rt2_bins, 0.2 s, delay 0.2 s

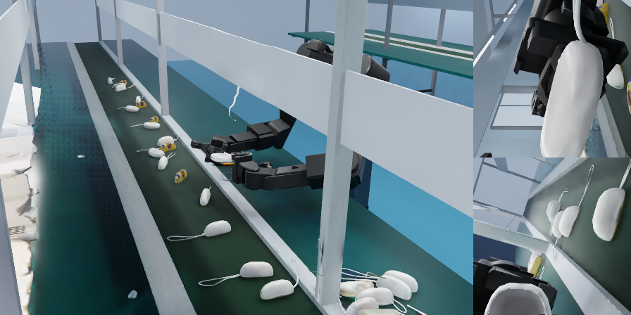R 493 -31 143, 34 94 -4, 30 -15 -94, 3. L 448 53 159, 6 -100 0, -1 0 -100, 57. Camera 1038 1681 808, -33 -88 -34, -94 35 0

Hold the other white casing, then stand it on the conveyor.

0 128 128 128 128 127 128 255 128 128 128 128 128 128 108
